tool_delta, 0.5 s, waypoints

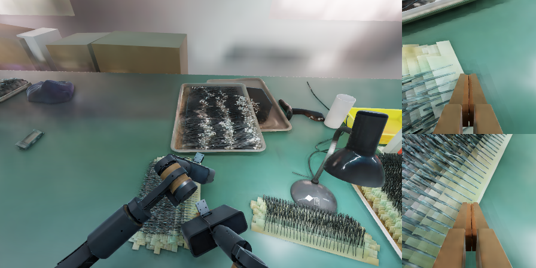R 1 552 281, -31 71 64, 90 -1 44, 0. L 1 549 449, 29 77 58, 90 0 -44, 0. Base. Camera 573, 1 64 77, 100 -1 0

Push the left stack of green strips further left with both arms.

R500500500500500500500 L499500501500500500500 B500500500
